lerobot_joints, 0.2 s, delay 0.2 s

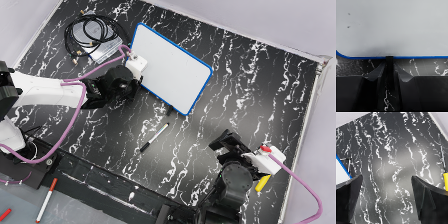R joints 6 34 27 -14 16 21, 265 -313 193, 92 -20 -33, -28 -93 -23, 88. L joints -37 108 52 12 -17 -15, 369 73 23, 73 -18 -65, -24 -97 0, 13. Camera 84 -164 822, 28 11 -95, 39 -92 1
{"right_j1.pos": 6.2, "right_j2.pos": 33.7, "right_j3.pos": 26.8, "right_j4.pos": -14.4, "right_j5.pos": 16.3, "right_j6.pos": 21.4, "right_grip.pos": 100, "left_j1.pos": -37.0, "left_j2.pos": 107.6, "left_j3.pos": 51.9, "left_j4.pos": 11.9, "left_j5.pos": -17.4, "left_j6.pos": -14.5, "left_grip.pos": 15}

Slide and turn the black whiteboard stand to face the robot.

{"right_j1.pos": 6.2, "right_j2.pos": 33.7, "right_j3.pos": 26.8, "right_j4.pos": -14.4, "right_j5.pos": 16.3, "right_j6.pos": 21.4, "right_grip.pos": 100, "left_j1.pos": -44.0, "left_j2.pos": 106.5, "left_j3.pos": 53.3, "left_j4.pos": 1.0, "left_j5.pos": -32.7, "left_j6.pos": -33.0, "left_grip.pos": 0}
